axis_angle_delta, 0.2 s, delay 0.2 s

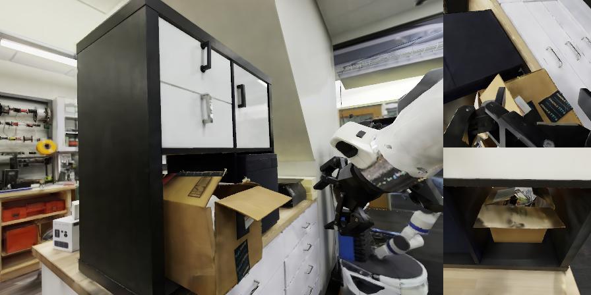R 477 10 242, 62 -55 -56, -28 51 -81, 88. Camera 389 529 370, 57 -82 4, -82 -57 -4

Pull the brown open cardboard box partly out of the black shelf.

position: 5.0 -1.1 -0.5; rotation: -0.77 -0.24 0.59 16.9
